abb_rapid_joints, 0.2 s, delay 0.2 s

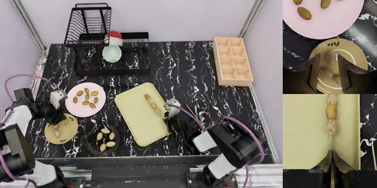R joints 28 90 11 52 -2 1, 282 -142 29, 77 46 -45, 50 -86 -3, 2. L joints 20 86 47 -30 40 61, 303 329 75, 49 -51 -71, -74 -67 -2, 34. Camera -151 -25 956, 53 -1 -85, -4 -100 -1
T_ROB_R: MoveAbsJ [28.3,90.0,10.7,52.4,-2.0,0.6], vmax, fine, tool0;
T_ROB_R: g_MoveTo 1.6;
T_ROB_L: MoveAbsJ [20.1,85.7,46.6,-30.1,40.1,61.1], vmax, fine, tool0;
T_ROB_L: g_MoveTo 33.5;

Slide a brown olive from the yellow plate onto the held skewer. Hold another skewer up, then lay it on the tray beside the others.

T_ROB_R: MoveAbsJ [28.0,90.0,10.8,51.9,2.0,0.6], vmax, fine, tool0;
T_ROB_R: g_MoveTo 0.0;
T_ROB_L: MoveAbsJ [20.6,85.9,46.1,-32.7,36.2,61.4], vmax, fine, tool0;
T_ROB_L: g_MoveTo 34.4;
